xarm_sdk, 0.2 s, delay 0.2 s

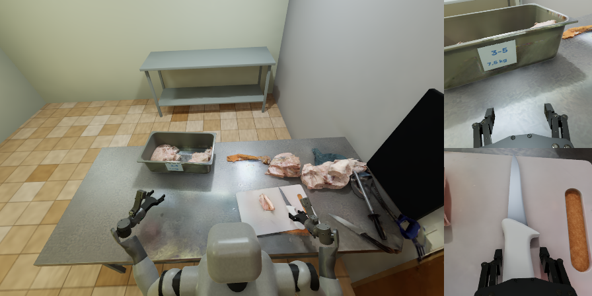R 360 -394 31, 72 15 -68, 21 -98 0, 54. L 471 423 146, 88 -38 -29, -40 -92 -1, 72. Camera -113 27 1123, 69 0 -72, -4 -100 -3
right.set_servo_cartesian([360.3, -393.6, 31.2, 179.9, -47.1, 12.2])
right.set_gripper_position(630)
left.set_servo_cartesian([471.4, 422.6, 146.3, -177.4, -73.4, -26.0])
left.set_gripper_position(850)

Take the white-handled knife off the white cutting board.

right.set_servo_cartesian([359.8, -393.4, 55.9, 180.1, -46.9, 12.0])
right.set_gripper_position(147)
